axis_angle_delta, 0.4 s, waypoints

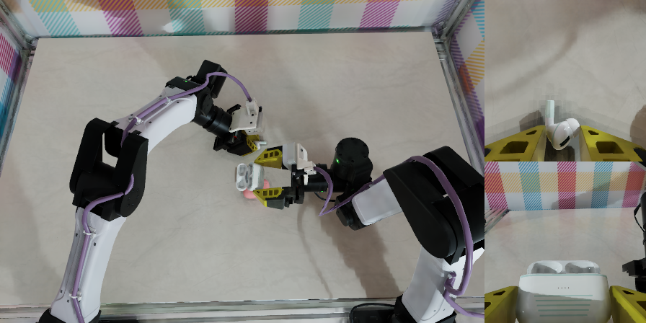R 287 -38 106, 8 99 -7, 100 -8 -1, 60. L 413 -35 14, -17 -73 -66, -98 19 5, 22. Camera -6 2 812, 42 -1 -91, -3 -100 -1

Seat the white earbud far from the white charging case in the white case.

right position: 0.0 0.0 0.0; rotation: 0.29 -0.96 0.01 0.1; gripper: 1.9
left position: -8.2 6.1 14.2; rotation: 0.91 0.00 0.41 19.0; gripper: 1.5
